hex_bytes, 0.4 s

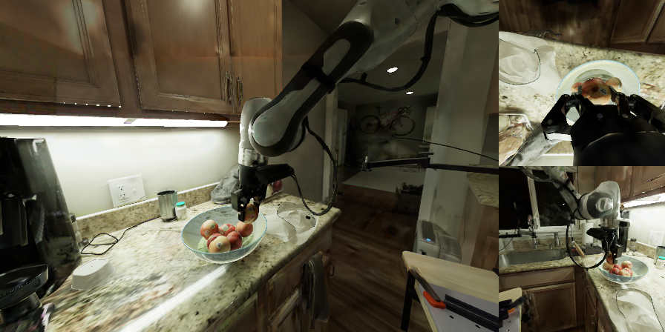R -13 246 474, -11 99 6, -67 -3 -74, 64. Camera 397, -1 18 98, 100 5 0

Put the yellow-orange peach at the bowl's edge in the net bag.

8047FE7FB7FE801807469
